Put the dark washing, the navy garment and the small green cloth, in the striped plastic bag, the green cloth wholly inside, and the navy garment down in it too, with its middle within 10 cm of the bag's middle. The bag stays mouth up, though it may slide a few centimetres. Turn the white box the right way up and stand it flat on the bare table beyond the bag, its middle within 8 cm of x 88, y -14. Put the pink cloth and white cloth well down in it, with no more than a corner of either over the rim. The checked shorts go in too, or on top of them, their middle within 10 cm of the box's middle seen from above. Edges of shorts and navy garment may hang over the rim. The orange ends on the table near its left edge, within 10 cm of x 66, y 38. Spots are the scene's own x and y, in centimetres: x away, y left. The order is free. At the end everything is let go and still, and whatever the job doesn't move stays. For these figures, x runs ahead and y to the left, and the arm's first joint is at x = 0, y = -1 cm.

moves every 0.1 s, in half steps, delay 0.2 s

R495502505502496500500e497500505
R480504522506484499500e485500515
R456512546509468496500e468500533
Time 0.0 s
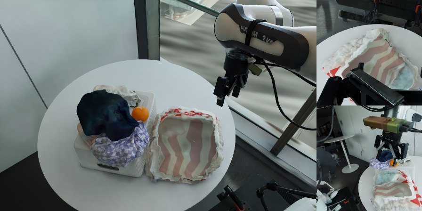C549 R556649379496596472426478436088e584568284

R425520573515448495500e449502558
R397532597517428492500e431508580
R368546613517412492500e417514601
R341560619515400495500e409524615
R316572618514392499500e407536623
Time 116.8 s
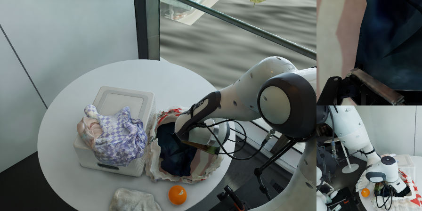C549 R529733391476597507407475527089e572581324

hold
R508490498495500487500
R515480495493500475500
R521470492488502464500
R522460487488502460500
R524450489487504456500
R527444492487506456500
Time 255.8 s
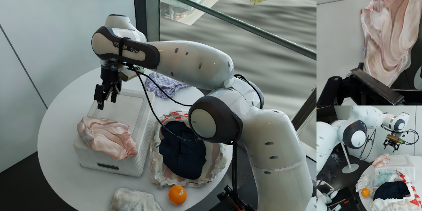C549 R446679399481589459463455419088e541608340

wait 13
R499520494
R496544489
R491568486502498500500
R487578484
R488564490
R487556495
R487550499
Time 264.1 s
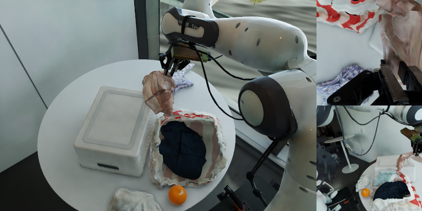C549 R510668437474596497405473486024e566584327

R568516531504538511490
R570520532504540511490
R568528533505538513490
R565536536505538513490
R563544536505536513490
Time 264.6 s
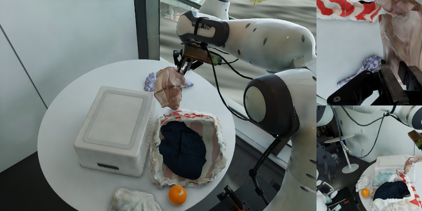C549 R524672446472596505404472506024e569584328

R542536526504528511490
R541540528504526511490
R541544530505528513490
R548550537505532515490
R541540528505526513490
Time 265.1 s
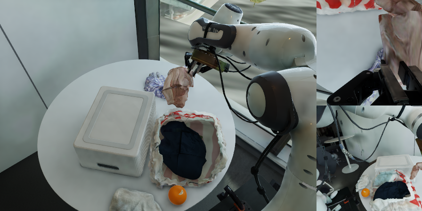C549 R535680452470595511408468523024e571585330

R543542530504526511490
R546544533504528511490
R551548538505532513490
R541538528504526511490
R545544530504526511490
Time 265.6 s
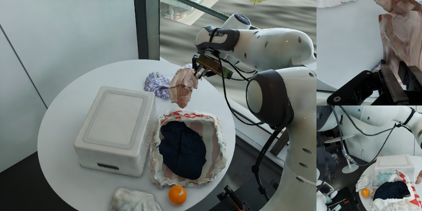C549 R545689458468593517414464536024e573588334

R548546533504526511490
R553552538505530513490
R541542532504524511490
R541548530504524511490
R539554533504522511490
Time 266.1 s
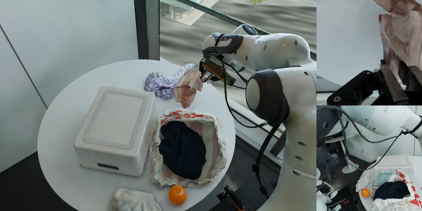C549 R555700463467592523422460548024e576593339

R544562534506524511490
R535548530506520509490
R529558521506514509490
R523564514506510509490
R522574510506508509490
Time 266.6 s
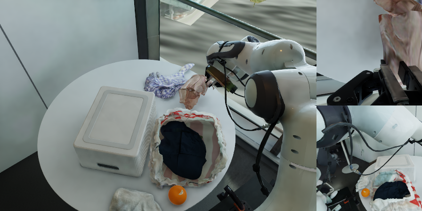C549 R562710466468591526428458556024e578598344

R518558509506506507490
R516558507507506507490
R511552506507504507490
R509550504507504507490
R509546502507502505490
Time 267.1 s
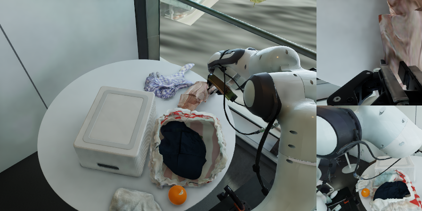C549 R566723466467591527431458559024e579604348

R509536504507502505490
R507528505507502505490
R506520507507504505490
R504516507507504505490
R503514505505504505490
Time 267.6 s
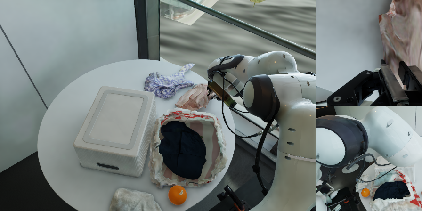C549 R568732465467590527431457558024e581608351

R503514505505502505490
R503514505505502505490
R504512507507502505490
R504508507507504505530
R504502507507504505530
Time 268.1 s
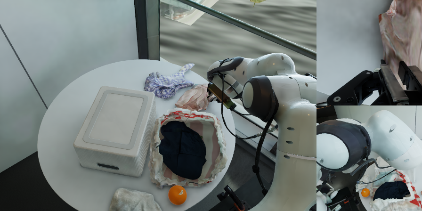C549 R568736464467591527431458558024e581610352

R502498508507504505530
R501494506505502505521
R501494506505502505513
R503496505505502505500
R503496504505502505500
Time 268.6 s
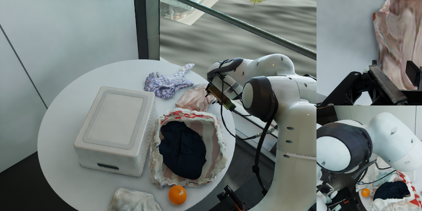C549 R568737465467590528431457558054e582611352

hold
hold
R499502496
R497502495
R497502495
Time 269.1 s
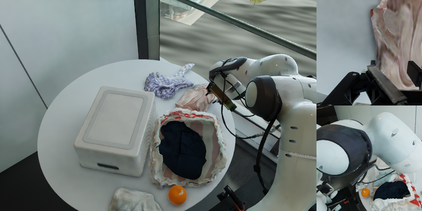C549 R569736466465589530433454558054e584611352

R499500494
R501500496
hold
hold
hold
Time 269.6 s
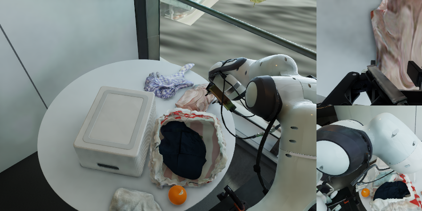C549 R568737466465589530433454558054e583611352

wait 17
R500470500
R500442500
R487404486501492496500
R473378469500482492500
R455380448503470485492
R445394430504462479492
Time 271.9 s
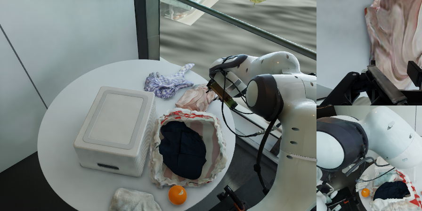C549 R568729466466588532431454556054e582607349

R440418418503456477490
R439436414505452474500
R444446416505450473493
R447450421506450472500
R448448425508450472492
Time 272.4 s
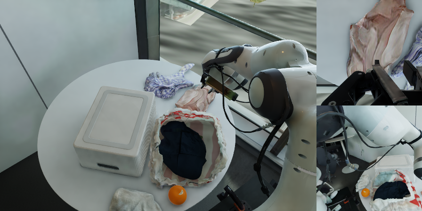C549 R556711457469591529415460535042e577592338

R446448427508450472500
R447446429511450473495
R447444431511450473500
R447444433511450473500
R448444435513450473500
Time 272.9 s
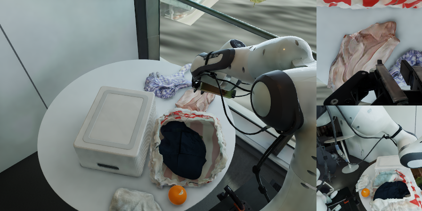C549 R544701445475594525404473505033e573583327

R448444435513450473500
R448444435513450473500
R448448437513450473500
R446450438513450473500
R445458440513450473500
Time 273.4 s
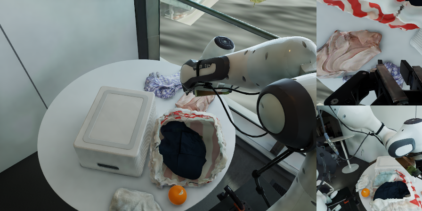C549 R533692433482595526404489474033e570576316

R445464440511450473500
R443470440510450471500
R443474442512450471500
R444478444512452471500
R442480445512452471500
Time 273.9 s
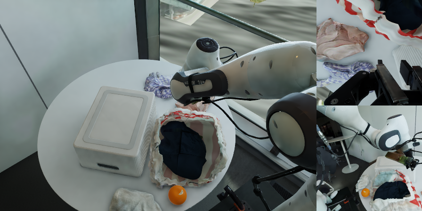C549 R522685421489595528416506447033e569572306

R442484447514452470500
R442486447514452470500
R442488449514452470500
R440490449514454470500
R441490451514454470500
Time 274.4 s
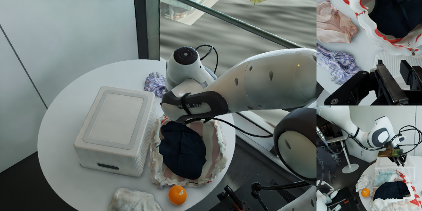C549 R511684410495594533438523425033e568570299

R439490451516456470500
R439490453516456468500
R439488453516458468500
R437488454516458468500
R436488456518460470500
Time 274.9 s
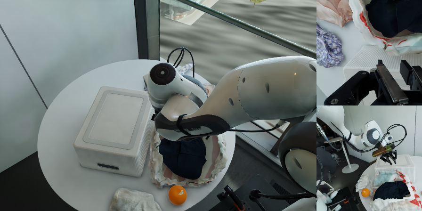C549 R500684399501592540468538413033e567570296

R436490456518460468500
R436490456518460468500
R434490458518462468500
R431490461520462467500
R427492464520462467500
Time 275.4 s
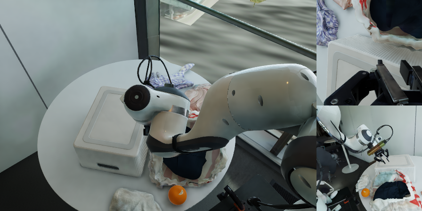C549 R490685387507587548501548412033e565570293

R422494467520462467500
R418496468519464465500
R414498469517464466500
R410500470517464464500
R408502470517464462500
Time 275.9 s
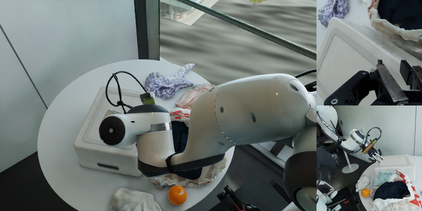C549 R481685376513580559533553422033e562570292

R406502470517464462500
R404502471517466462500
R404502469517466462500
R404502469518468459500
R401504467518470459500
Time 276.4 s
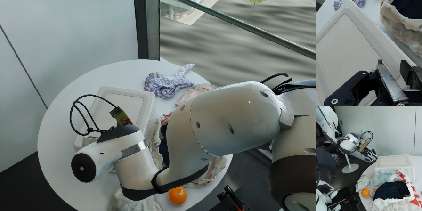C549 R471686367518570569561547437033e554573294

R401506465518470459500
R399508466516472460500
R401510465516472460500
R401516465518474459500
R401522463518474459500
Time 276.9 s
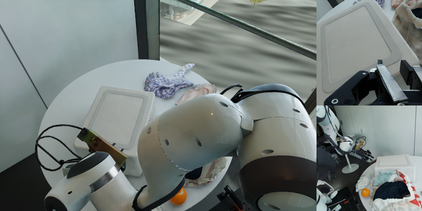C549 R461686357522556580583532455033e543578297

R402542463518476459500
R402560463516478460500
R418554478513484473500
R431570490510488481500
R441580500507492486500
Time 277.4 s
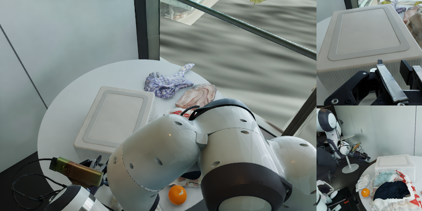C549 R449692347521540589596508474033e527589298

R445588503508494488500
R452570504507496493500
R456576505505496497500
R460576506
R463574508
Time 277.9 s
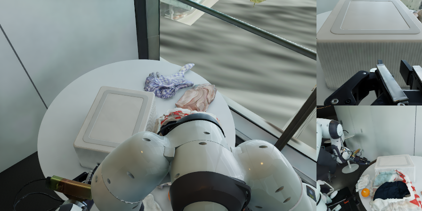C549 R446704346521536591597500478033e518598299

R465572507505500505500
R465556507504500507500
R464550505504500509500
R464542505504500509500
R466538505504500509500
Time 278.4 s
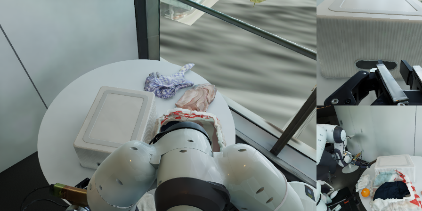C549 R445715346521534591598496479033e512606300

R466536505504500509500
R468534505504500509500
R468532505504500509500
R469532506504500509500
R469532506504500509500e482540512
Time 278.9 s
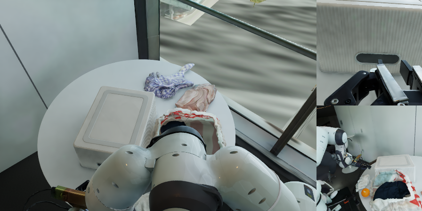C549 R445720346522534591598496478033e510610300

R471526506504500509500
R470520504504500509500
R472516504504500509500
R472512504502500512500
R474510503502500512500
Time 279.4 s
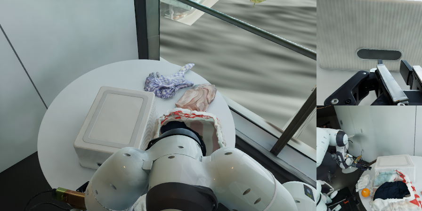C549 R444723346521533592598495479033e509612300

R474510503502500510500
R478512502502502508500
R486512501
R494510501
R498504502
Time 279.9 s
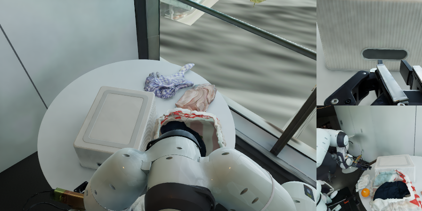C549 R442724347520533592598499479033e508614300

hold
R502496500
R502494500
R502496498
R502496500
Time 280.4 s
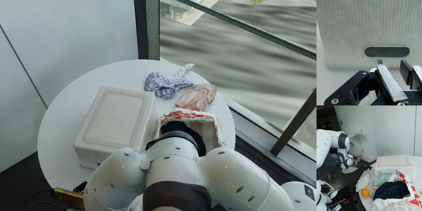C549 R441725347521533592598500478033e507616301

R502496500
R502496500
R502496500
R502496500
R502496500
R502496500
R502496500
R502496500
R502496500
R502496500
R502496500
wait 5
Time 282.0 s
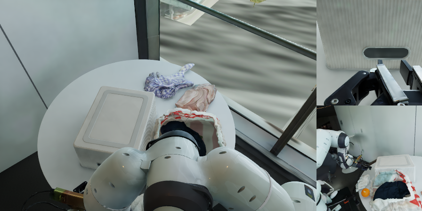C549 R441724347520533592598500478033e508615302

R506506521
R513510542500498500500
R519516561
R519520572498494500500
R516524566496496503500
R512526559496496503500
R506528548496496503500
R503528542496496503500
